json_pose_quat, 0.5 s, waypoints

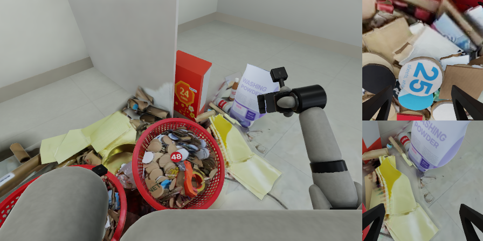R 591 -284 477, 75 -13 -65, 2 -98 22, 89. L 334 425 201, 1 -1 -100, -60 -80 0, 68. Base. Camera 65 60 914, 70 0 -72, 0 -100 0
{"right": {"position": [0.591, -0.284, 0.477], "rotation": [0.097, 0.907, 0.055, 0.405], "gripper": 0.089}, "left": {"position": [0.334, 0.425, 0.201], "rotation": [0.002, 0.948, -0.317, 0.008], "gripper": 0.068}, "base": [0.000, 0.000, 0.000]}

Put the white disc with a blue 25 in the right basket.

{"right": {"gripper": 0.088}, "left": {"position": [0.335, 0.425, 0.181], "rotation": [0.003, 0.948, -0.317, 0.007], "gripper": 0.069}, "base": [0.000, 0.000, -0.001]}
